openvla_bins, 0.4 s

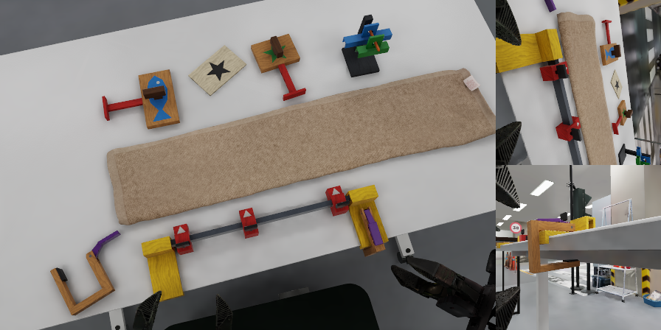R 273 181 863, -87 -47 17, -1 36 93, 95. L -101 212 786, 4 -63 77, 100 6 0, 95. Camera 856, 0 -34 -94

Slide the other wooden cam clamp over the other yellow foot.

128 128 128 128 128 128 254 83 142 127 130 115 85 255
